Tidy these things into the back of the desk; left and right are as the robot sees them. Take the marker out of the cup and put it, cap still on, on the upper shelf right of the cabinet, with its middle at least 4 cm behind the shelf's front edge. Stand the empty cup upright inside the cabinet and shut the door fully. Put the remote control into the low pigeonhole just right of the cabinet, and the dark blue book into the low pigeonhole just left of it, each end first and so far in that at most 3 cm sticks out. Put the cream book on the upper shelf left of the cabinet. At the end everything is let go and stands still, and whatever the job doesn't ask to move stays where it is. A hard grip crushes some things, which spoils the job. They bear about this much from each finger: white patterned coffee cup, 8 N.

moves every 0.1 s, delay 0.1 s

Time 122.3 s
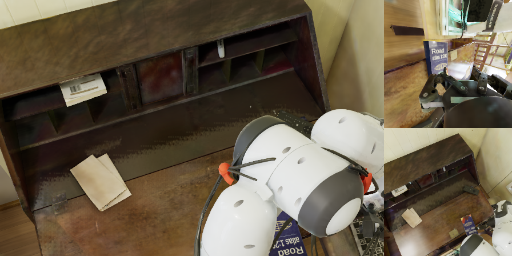C556 R569778361421560491442421480080e543657336

R525554484498504526500
R525556485498504527500
R523557489499503525500
R521557491500502523500
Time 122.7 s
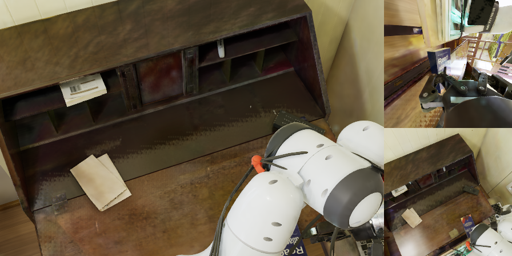C556 R574793355408538495462408487080e560677344

R517548495501501519500
R513548498502500515500
R511549500503500512500
R508541501503500509500
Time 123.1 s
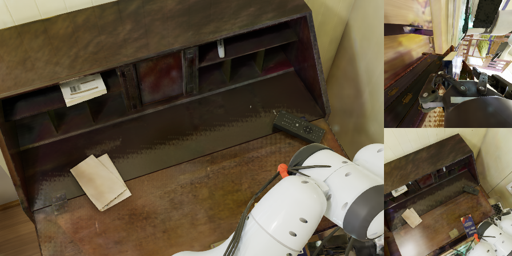C556 R577806353404527497473404489080e570694345

R496528500503500508500
R485515499503500506500
R477506500504500505500
R472501500504500503500
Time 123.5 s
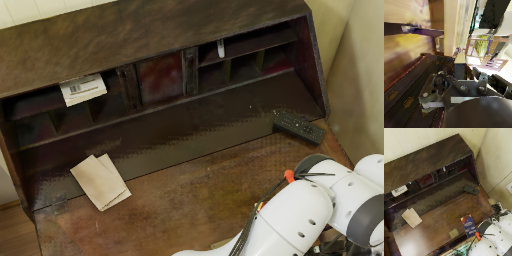C556 R574810353403523496477403489080e572700346

R472500499504500502500
R473500498503500501500
R480498499503500500482
R487496499503501500482
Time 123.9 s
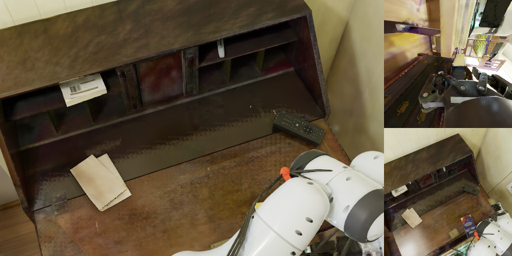C556 R567809352402521495479403489074e570697347

R493495499504501500462
R496496499504501500472
R497495498504501500460
R497494498503501500460
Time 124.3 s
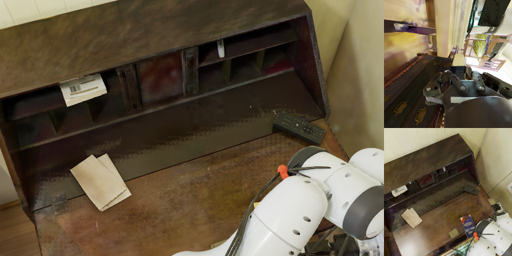C556 R567808353402522496479403489042e569695347

R497489498503501500460
R497485498503501500466
R498478498502500500468
R499473497502500500469
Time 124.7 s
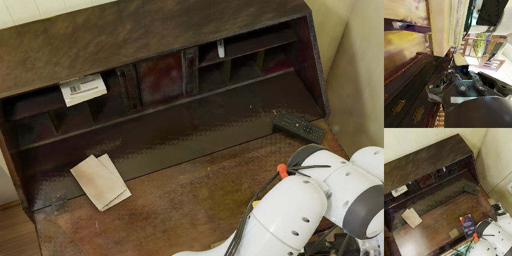C556 R567804353403523497478403487031e567691346

R491460498501500501469
R482449499501499502469
R482456498
R485467497
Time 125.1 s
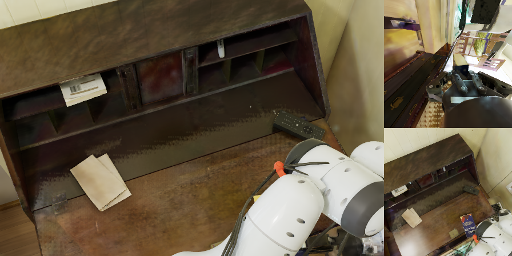C556 R565795354403523498477404487031e565685345

R489480495
R493489493
R495494492
R496495492
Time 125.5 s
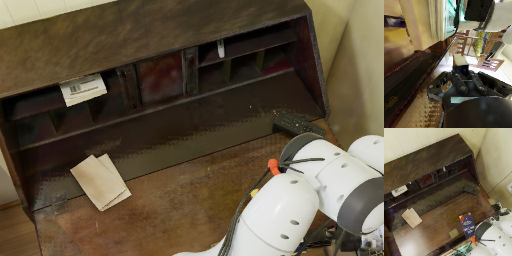C556 R563791355403523498477404487031e563680344

R498495494
R499495497
R500496499
R501498500
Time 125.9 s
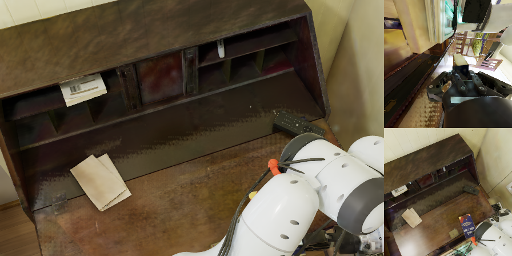C556 R562791353402521497479403487031e563680344

hold
hold
hold
hold
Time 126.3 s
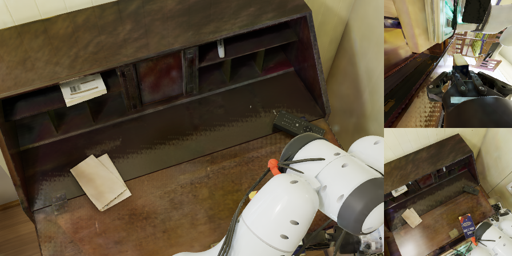C556 R562790353402521497479403486031e562679344

hold
R487488512499496494490
R473476523499491488490
R459465534498487482490
R449459540497484477490
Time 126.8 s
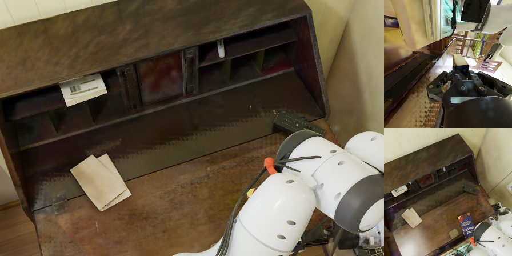C556 R557784359405528489473405484031e553671344

R443457541498484475490
R441458538499485474490
R447466531500488476490
R454472525501491478490
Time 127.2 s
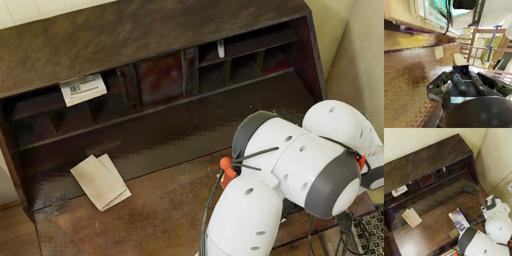C556 R542771372417548472457412478031e536655339

R461479521501493480490
R465483520502495481490
R465484522502495481490
R466485523502495481490
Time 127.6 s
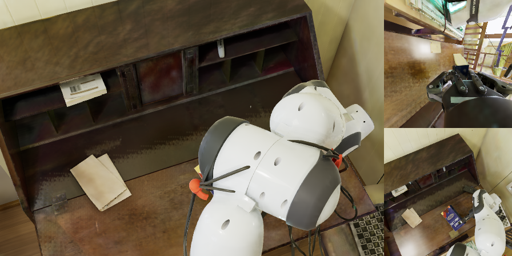C556 R531764378429561465446421472031e525646330

R464486524503495481490
R462487526504495481490
R462488526505495481490
R461490526506496481490
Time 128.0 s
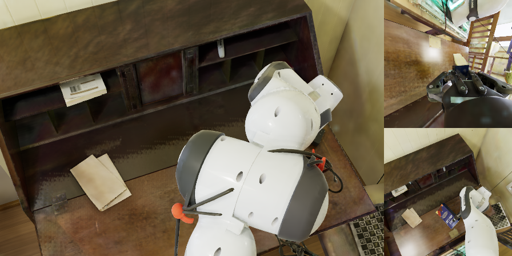C556 R521759385443572461436431465031e518642322

R460491526507497481490
R460492526508498482490
R458495526508499482490
R457497526509500482490
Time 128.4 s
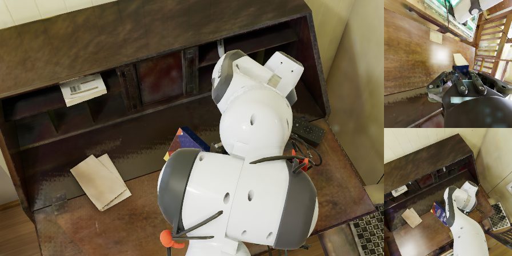C556 R510756391456582462429443458031e514641317

R456499526509500483490
R468501520508501488490
R468503519508503489490
R466506520509504488490
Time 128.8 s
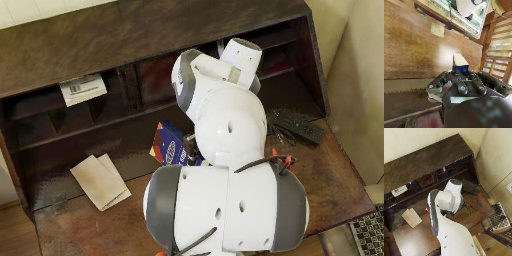C556 R499755396469589466424455453031e510640314

R460507523510505487490
R466506519508504490490
R463507518509504491490
R463509519509506491490
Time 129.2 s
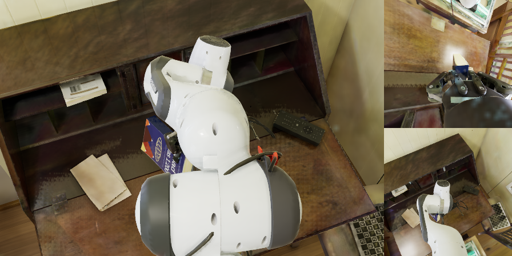C556 R488757401479594473419468451031e507639313

R458511521511507489490
R466509517509506492490
R463512517509506492490
R461514518509507493490
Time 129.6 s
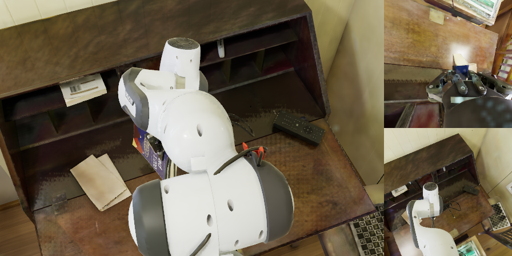C556 R480759404486597479415478452031e505639313

R457518521510508492490
R451521521510509492490
R448524521510510492490
R448525521509511493490
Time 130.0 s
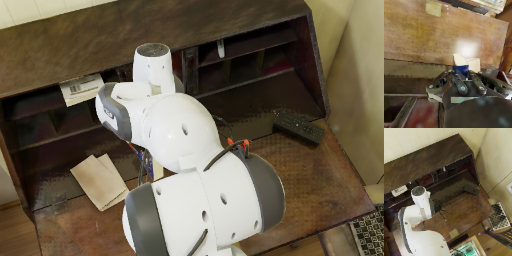C556 R469762407495599488411490455031e503640315

R448526523509511494490
R448526526509510494490
R451524527509510496490
R456526533508508498490
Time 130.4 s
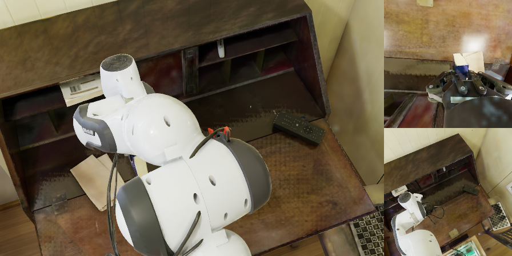C556 R456769411504600496407502462031e499643322

R461529539508506501490
R468527542506505502490
R472525542505504503490
R474521540504503503490
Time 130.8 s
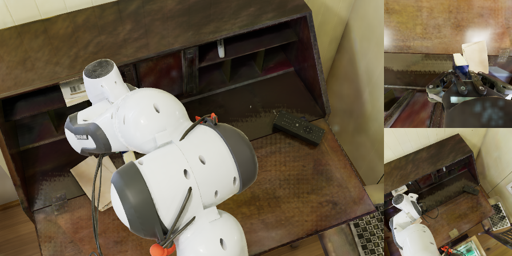C556 R451775418505600500407504465031e497646330

R475517540504503503490
R473514544505503503490
R471513548506503504490
R469512552506503504490
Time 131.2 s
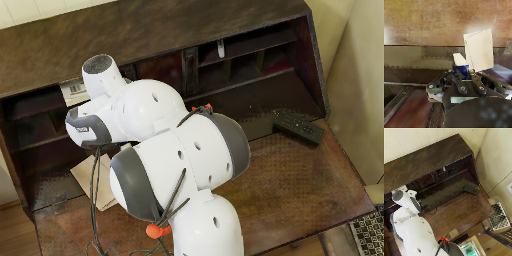C556 R448778429503600504406504465031e495650338

R469513553506502504490
R473512542505502503490
R474512539504502503490
R475511536504503503490
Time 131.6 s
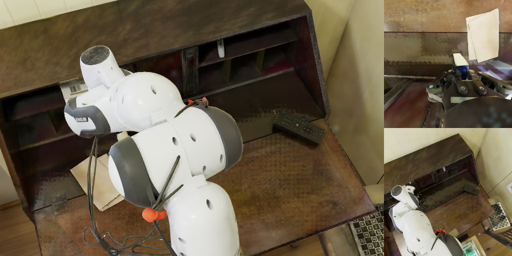C556 R444779440502600507406504465031e493655345

R475509535503503503490
R477509532503503502490
R480508524502502502490
R482509520502502501490
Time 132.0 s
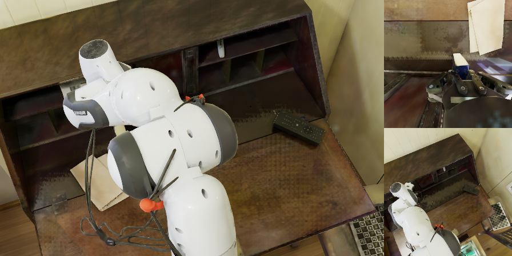C556 R442780446500600509406503466031e492658348

R483509517
R484509516
R484509516
R485509516
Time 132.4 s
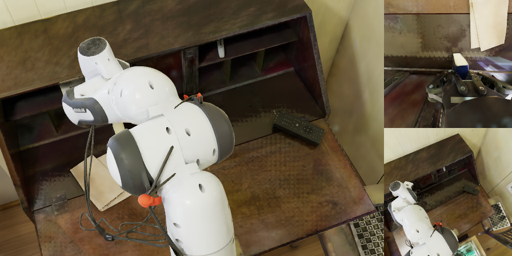C556 R440780449500600510406504465031e491660351

R485509516
R486509514
R486509511
R487508508
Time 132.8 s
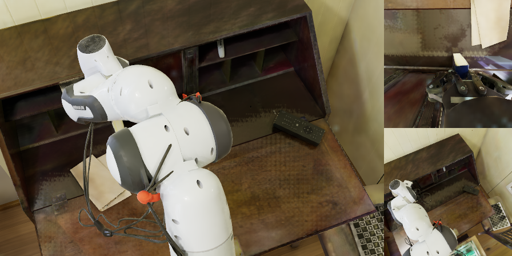C556 R440781452500600510406504466031e490662352

R488507506
R488507506
R489506505
R490506505
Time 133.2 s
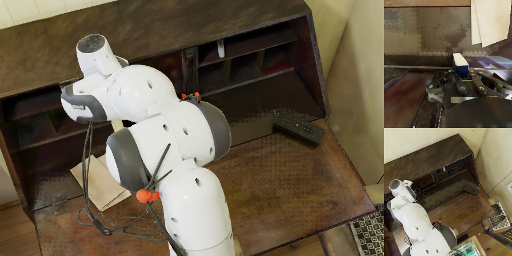C556 R438782453500600510406504466031e489663353

R493505503
R496503502
hold
hold
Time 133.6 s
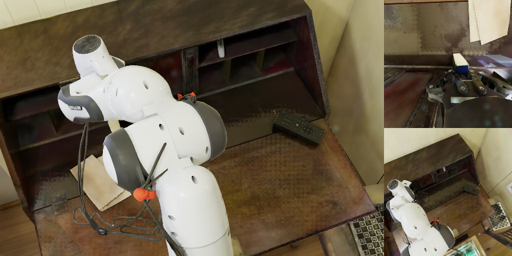C556 R436783454500599510406504467031e488664354

hold
hold
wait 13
R501500499500500501521
R501500499500500501522
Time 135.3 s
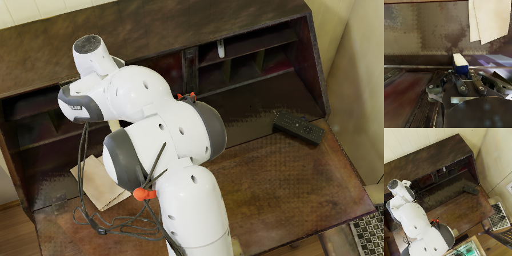C556 R436783454500599510406504467031e488665354

R501500499500500501522
R500499499501500501515
R498498500501500501507
R497498500
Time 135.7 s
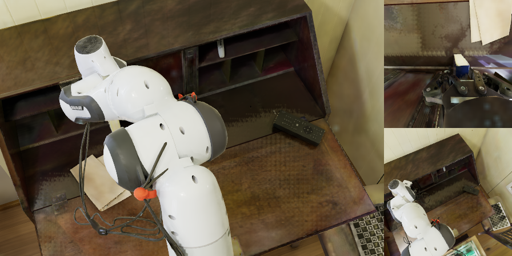C556 R437783454500599510405503468052e488664354

R497498500
R498498499
R498499499
R498500499
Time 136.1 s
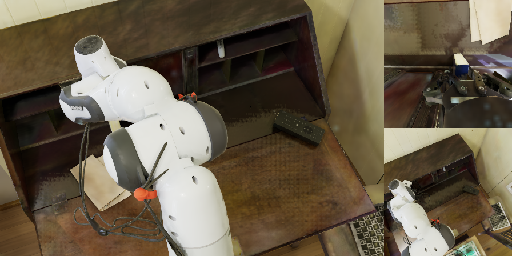C556 R437783454500599511405503468052e488664354

hold
hold
R504500486503500502500
R509499472507500504500
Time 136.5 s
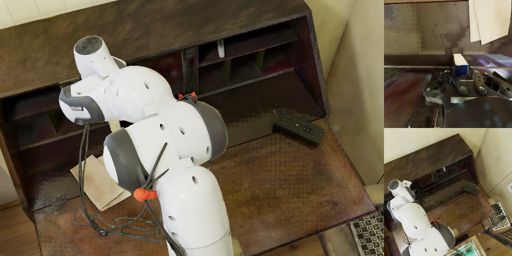C556 R436783453499599512406503467052e489663353

R511499471507500503500
R516498464508500503500
R519497463510500504500
R518505470512500504500
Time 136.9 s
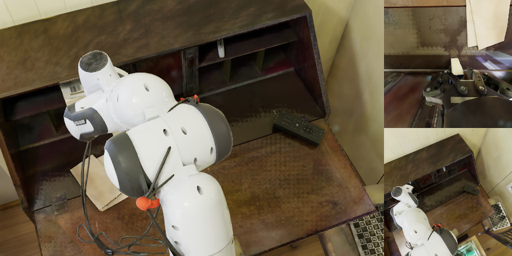C556 R438784444492597521406500467052e491657347

R517512476512500504500
R513518484512500504500
R508522489511499504500
R504516494508499502460
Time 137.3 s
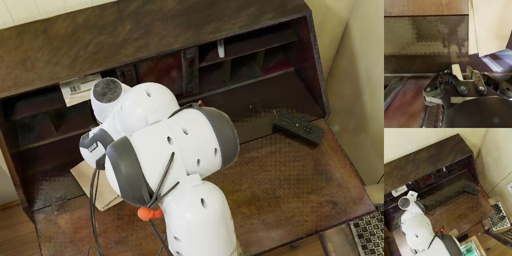C556 R441788439488594532405499468052e492654344

R500510498505499500460
R498504502502499499460
R497502505502499499468
R498502506501499499477
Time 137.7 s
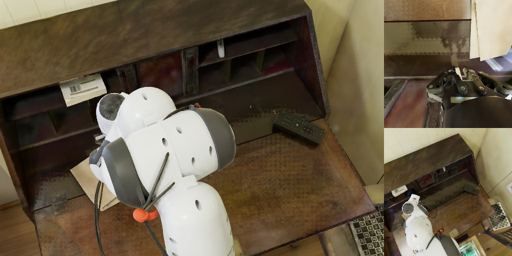C556 R442790437487593534405498468022e490654343

R498502506501499499486
R498502505501499499495
R498502505
R498502505
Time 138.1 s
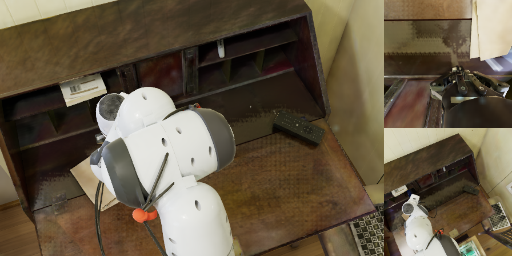C556 R442790438487593535406500467008e490655343

R498503504
R498502503
R499502502
hold
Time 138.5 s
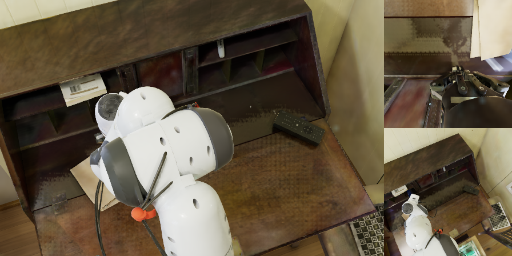C556 R441790439487593535406500467008e490655344

hold
R497500508
R494501516
R491501524502500501500
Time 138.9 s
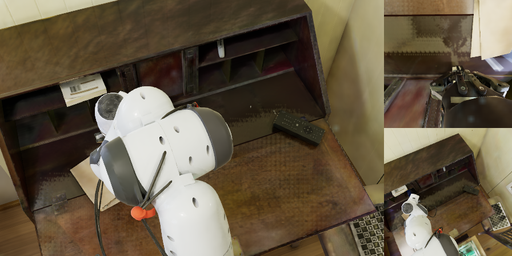C556 R441790440487592536406500467008e489656345

R490503528502500501500
R490504530503500501500
R490504531504500501500
R489503532505500502500
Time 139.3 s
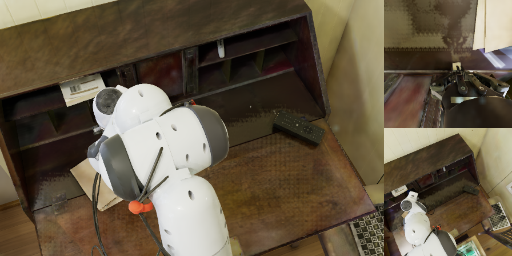C556 R438791449486591539406500467008e487660349

R488502533506500502500
R487502533506500502500
R487502533506500502500
R487501534506500503500
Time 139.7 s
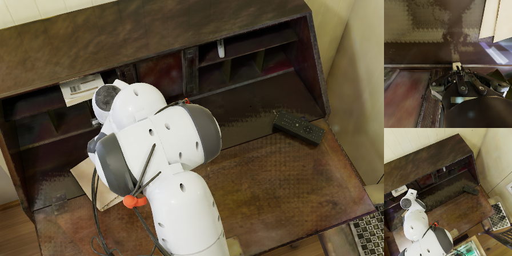C556 R435791456485589544406500466008e485664352

R487501534506501503500
R491501526504501502500
R494501517
R504490494498501500500
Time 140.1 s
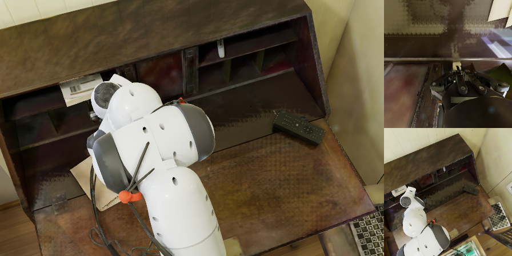C556 R432791464483586548406500466008e483667355

R514479475495500499500
R528472472492499497515
R540468470490498495515
R547467473490496494513
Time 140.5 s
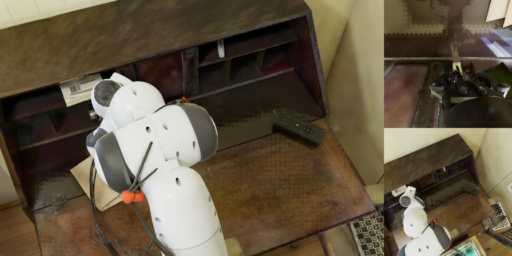C556 R436788461484588545406500466019e487664353

R551472481491495493526
R551477486492493493522
R551482491492492493520
R538487491493494495511
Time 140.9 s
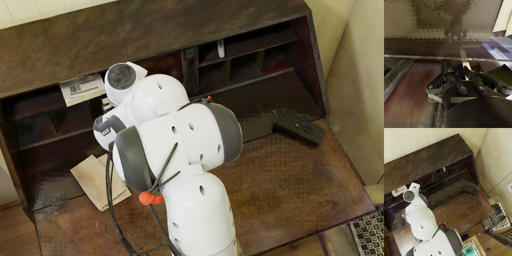C556 R452780461489591539408505462044e496658350

R537487492493493496524
R537486493493493496521
R541484495493492495519
R533485496494493496511
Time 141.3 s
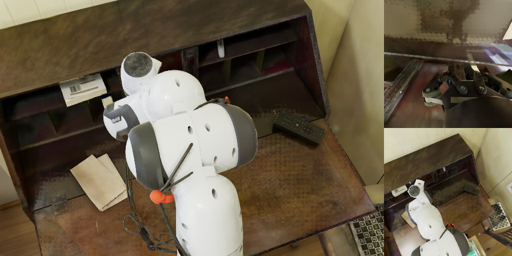C556 R462779462491593535410507458064e501657349

R534484496493493497513
R536484495493492497512
R541483495492491498511
R533485494494492498500
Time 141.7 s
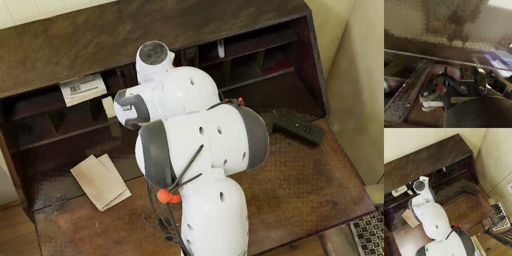C556 R474776464493595531412509452078e505655348

R533484492493492499500
R534485490493491500500
R538483489492490500500
R530485490493492501500
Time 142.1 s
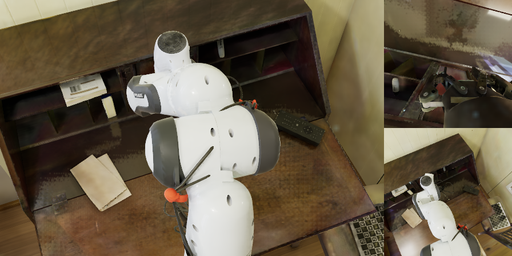C556 R485773464493596526416509447078e509655347

R532485489493491501500
R532485488493490502500
R537484487493489503500
R529485488494491503500
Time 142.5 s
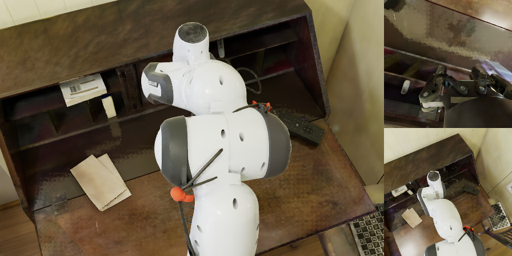C556 R497771464493598521420507441078e513654346

R530486487494491504500
R530487485494490505500
R534486484494489505500
R527487486495491505500
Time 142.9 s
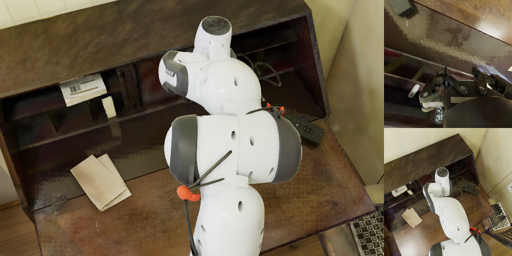C556 R511769462490598515424503435078e518654345

R528487486495491506500e517496491
R528488484495490507500
R533489484496489509500
R525491487497491508500
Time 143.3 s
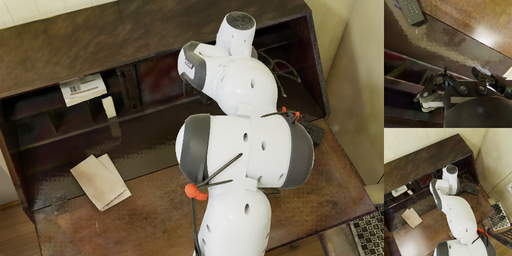C556 R521768459487598511428498430078e522654344

R526493487498491509500
R526495488498490510500
R530496487498489511500
R523496491499491510500
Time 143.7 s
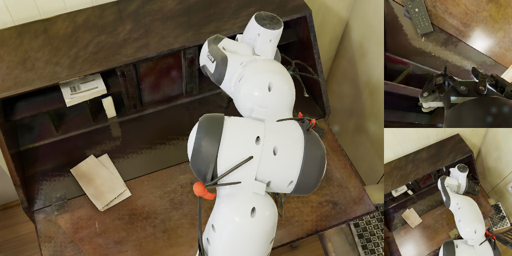C556 R533767455482598508433494426078e526654343

R524499492500491511500
R525501492501491512500
R529502491502490513500
R522500494502492512500
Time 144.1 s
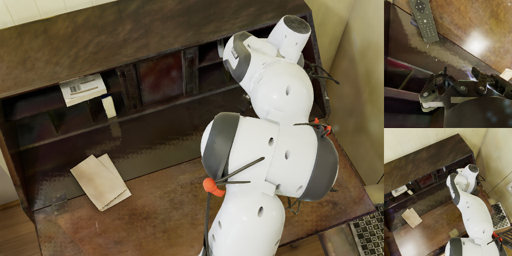C556 R546769452474596507439490421078e532656343

R523502495503493512500
R524503495504493513500
R527505495506492514500
R521502496505493513500
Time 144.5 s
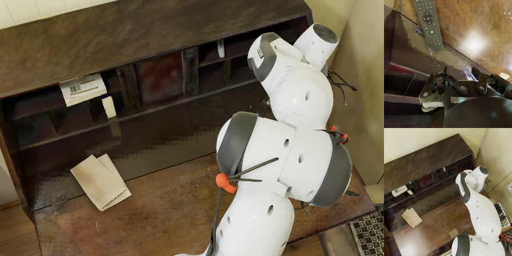C556 R555772450468594508443488419078e538658343

R523504497507493513500
R523506499508494513500
R527508499510494514500
R519505500508495512500
